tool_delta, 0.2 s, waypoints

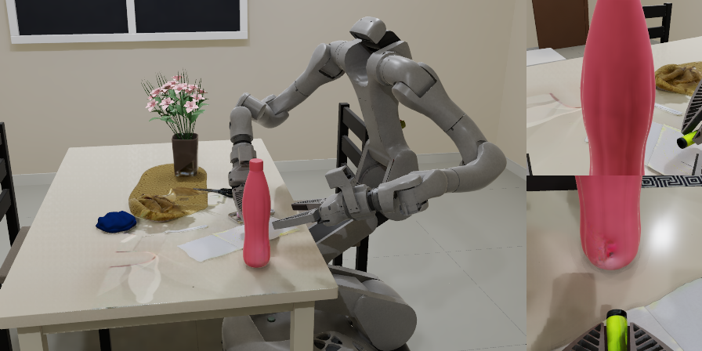R -43 743 1663, 9 71 -70, -99 0 -12, 15. L 60 649 1474, -86 34 39, 41 0 91, 119. Camera 811, 0 34 94, 100 0 0

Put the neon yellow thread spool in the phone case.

R474487480492501508485 L499500500499501501501
